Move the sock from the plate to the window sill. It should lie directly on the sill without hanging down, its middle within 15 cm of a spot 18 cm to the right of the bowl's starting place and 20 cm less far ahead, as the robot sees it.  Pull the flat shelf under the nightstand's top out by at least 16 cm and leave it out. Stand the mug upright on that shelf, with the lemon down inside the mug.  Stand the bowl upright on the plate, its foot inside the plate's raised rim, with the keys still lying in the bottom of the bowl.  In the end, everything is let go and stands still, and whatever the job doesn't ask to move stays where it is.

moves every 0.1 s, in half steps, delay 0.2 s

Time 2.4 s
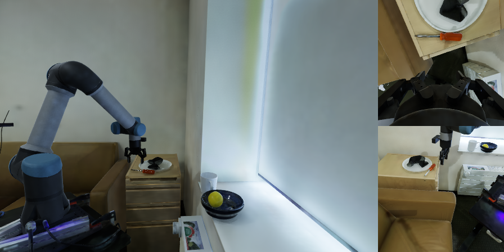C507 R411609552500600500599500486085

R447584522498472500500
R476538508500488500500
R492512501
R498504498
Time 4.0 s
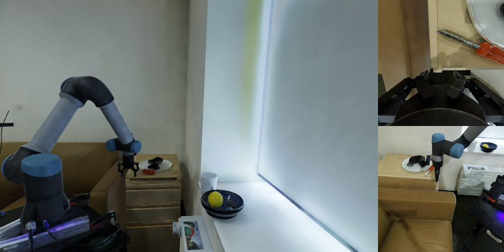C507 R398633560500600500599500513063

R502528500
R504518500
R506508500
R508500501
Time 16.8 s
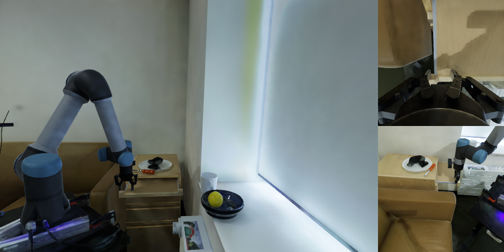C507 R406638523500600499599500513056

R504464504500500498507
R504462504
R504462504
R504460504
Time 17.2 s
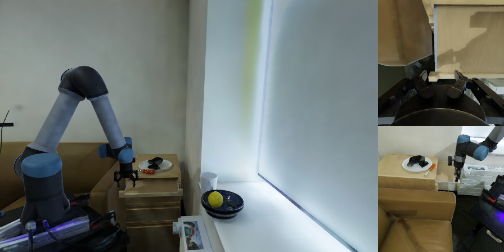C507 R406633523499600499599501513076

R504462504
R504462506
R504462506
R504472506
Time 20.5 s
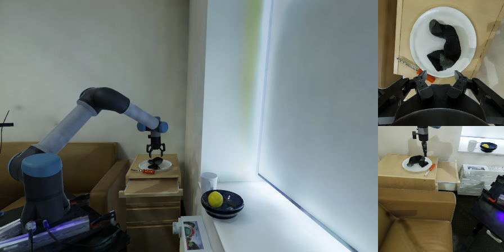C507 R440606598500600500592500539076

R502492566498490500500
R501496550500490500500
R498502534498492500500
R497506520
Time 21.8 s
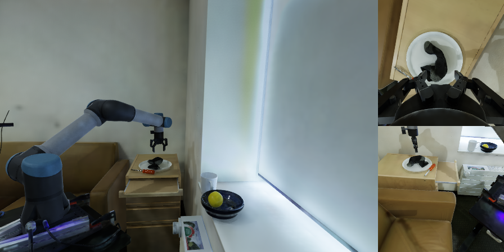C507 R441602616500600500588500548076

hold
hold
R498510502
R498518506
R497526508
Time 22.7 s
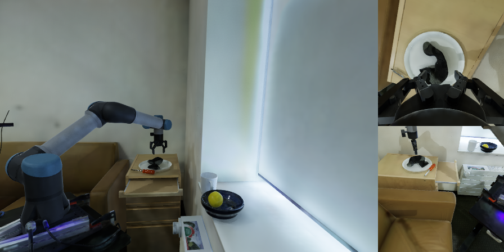C507 R441607617500600499588500548076

R497526512
R499528508
R500528506
R500528504
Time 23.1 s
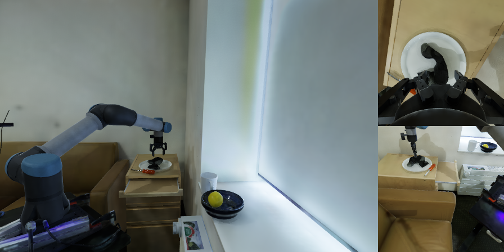C507 R440612619500600499588501548076

R500530502
R500530502
R500532500
R500532500
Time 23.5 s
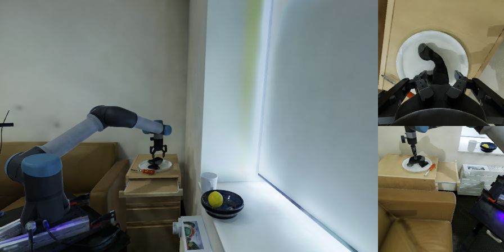C507 R440617619500600499588500548076

R500532500
R500532500
R498532498
R498526498
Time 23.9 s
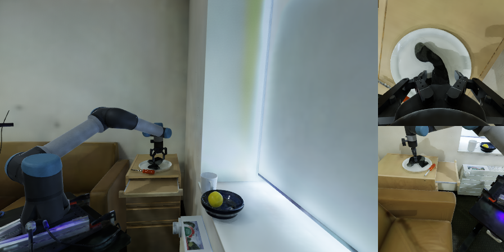C507 R440622619500600500588500548076

R500522498
R500512500
R500504500
R500496500500500500484
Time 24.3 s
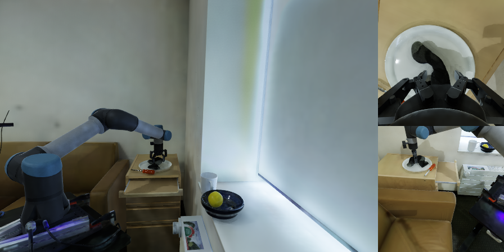C507 R440626619500600499588500548076

R500494500500500500484
R500492500500500500467
R502488500502500500481
R502488500502500500461
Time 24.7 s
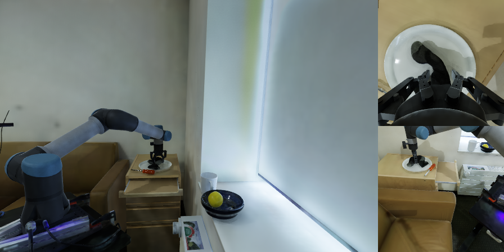C507 R440627619500600499588501548060

R502486502502500500475
R502484502500500500460
R502484504502500500472
R502480502502500500474
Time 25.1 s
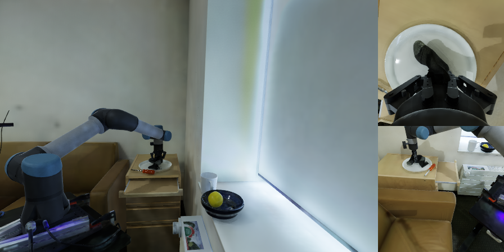C507 R440626619500600499588501548027

R502474502502500500474
R502464502502500498474
R504458504
R504454504
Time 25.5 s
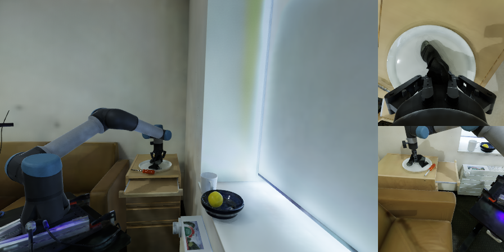C507 R439625619499600499588501548026

R504454504
R502452504
R504452504
R504450504
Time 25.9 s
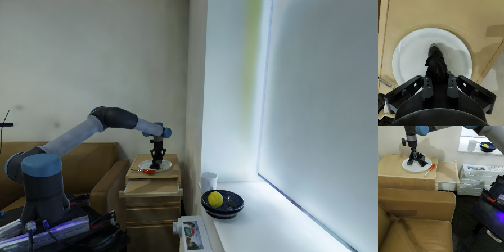C507 R439620619500600499588501548026

R504452504
R504450504
R504452504
R504450504
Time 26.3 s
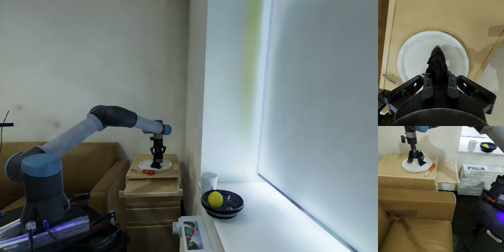C507 R439615619500600499588501548026

R504450504
R502450504
R502450504
R504462502
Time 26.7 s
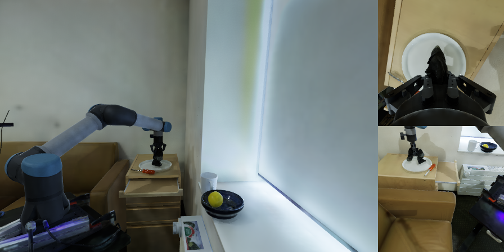C507 R439610619500600499588501548026

R504472502
R504480504
R502480504
R502482502
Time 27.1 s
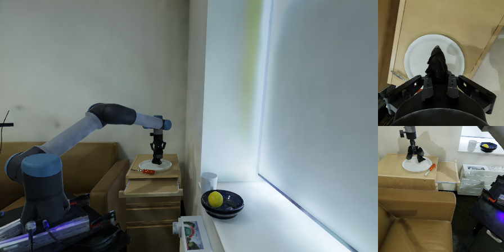C507 R439607619500600499588501548026

R502490500
R502494500
R502496502
hold
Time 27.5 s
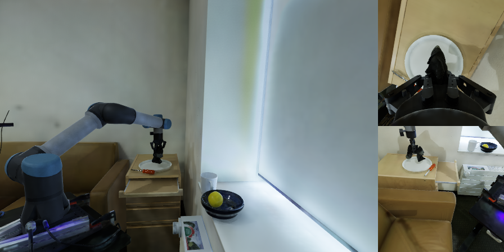C507 R440605619500600500588500548026

hold
hold
hold
R513492489500502502490
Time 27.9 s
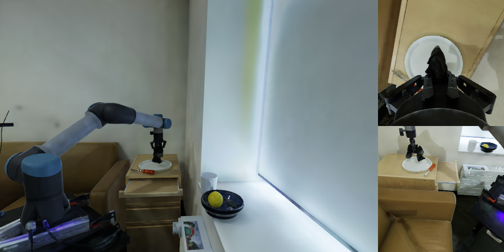C507 R440604619500600500588500548026

R547466461500504502490
R595430415498508500490
R639392364500512500490
R662366315500516500490
R667350268500518500490
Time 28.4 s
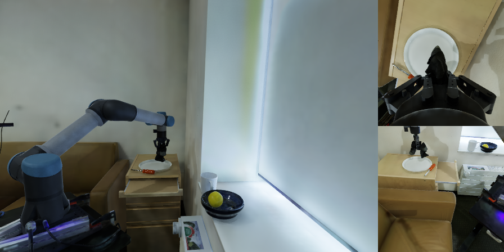C507 R450597610500600500589500545026

R603400339500512498490
R590404320500512500490
R582398284500516500490
R571408305500514500490
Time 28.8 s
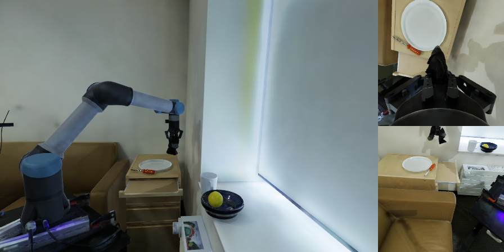C507 R475575577500600500593500537026

R545418305500514498490
R526424292500514500490
R521434312500512500490
R503444331500512500490
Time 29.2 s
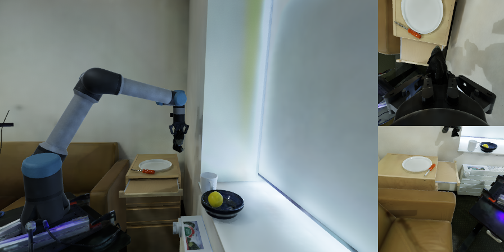C507 R486559542500600500596500529026

R487456339500512500490
R474450299498516500490
R472468352500510500490
R478484409500506500490
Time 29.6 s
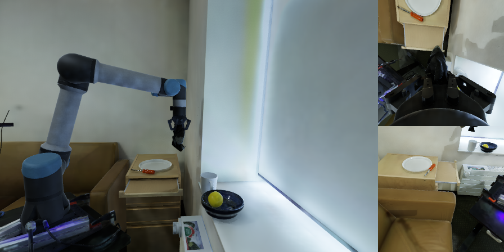C507 R487548508500600500598500520026

R489494461
R495500492
hold
hold
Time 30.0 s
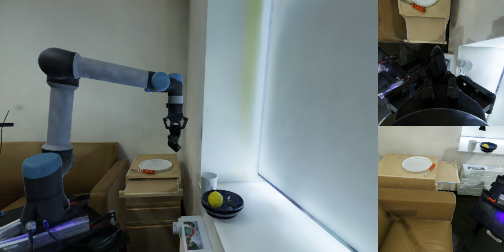C507 R484545492500600500599500516026

hold
R517508491
R570520463498506500490
R643542416498510500490
R707566360500516500490
R745596299500518500490
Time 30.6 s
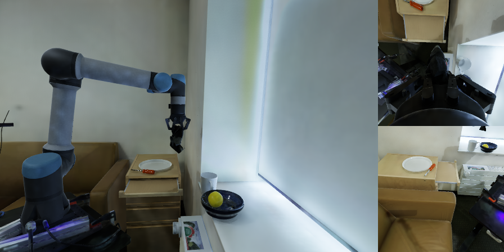C507 R491546488500600500599500515026

R666570352500512500490
R664590317500514502490
R665610268500516502490
R646602290500514502490
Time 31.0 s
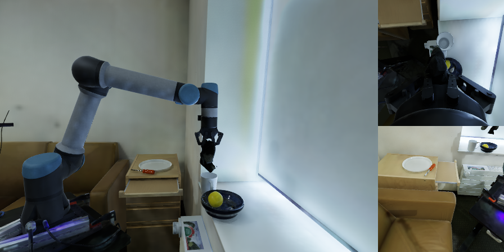C507 R526559460500600500600500505026

R617610278500514500490
R596620259500514500490
R583606282500514500490
R549596312500510502490
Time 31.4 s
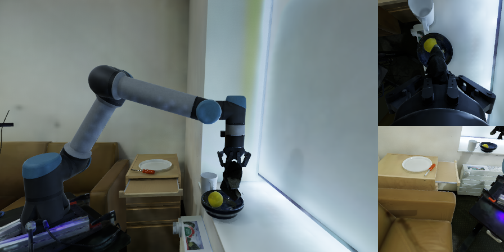C507 R550577422500600500600500497025

R531584340500508502490
R531586336500508500490
R511544423
R503516480
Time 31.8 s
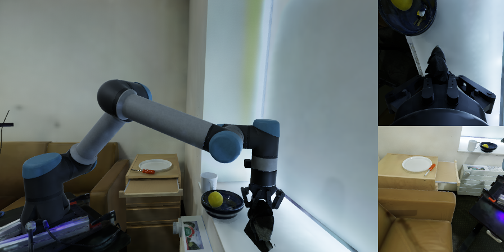C507 R561594385500600500599500490025

R500508498
R500508498
R500506498
R500504500
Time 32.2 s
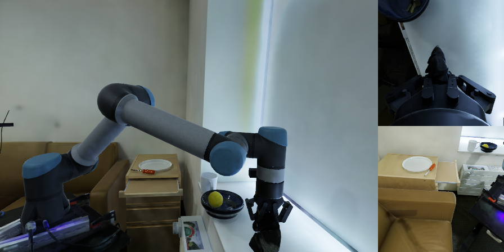C507 R561597380500600500599500489025

hold
hold
R502510500
R506518500
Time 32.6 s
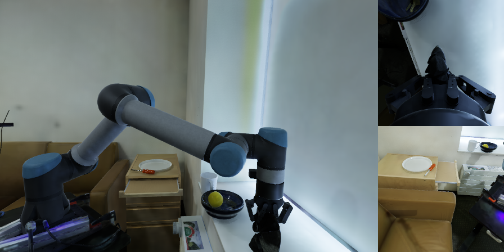C507 R561598379500600500599500489025

R508526501
R508528501
R508530503
R508530503
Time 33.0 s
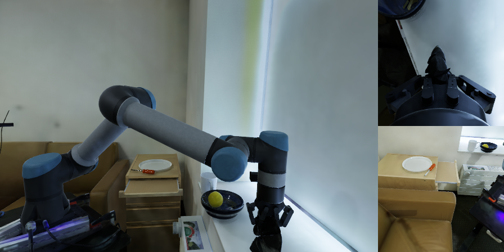C507 R562601379500600500599500489025

R508528503
R508528503
R510528503
R510528505
